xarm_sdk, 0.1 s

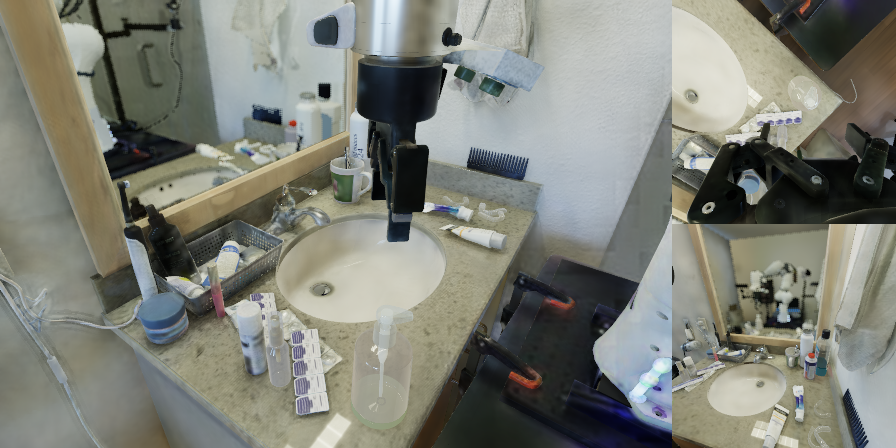R 302 249 289, -1 0 -100, -70 71 0, 88. Camera 110 572 500, 55 -67 -51, -77 -64 0
arm.set_servo_cartesian([301.8, 249.0, 288.9, 179.8, -0.5, -135.6])
arm.set_gripper_position(850)

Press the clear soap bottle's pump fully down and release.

finish()
